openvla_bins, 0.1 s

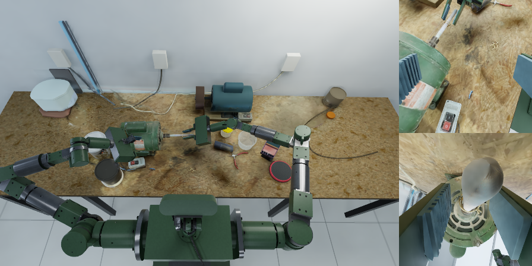R -79 11 1255, -85 21 48, 6 94 -32, 34. L -268 59 1027, 61 10 78, 46 76 -46, 86. Camera 1169, 2 -52 -85

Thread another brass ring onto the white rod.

136 127 129 128 128 128 96 128 128 128 128 128 128 255
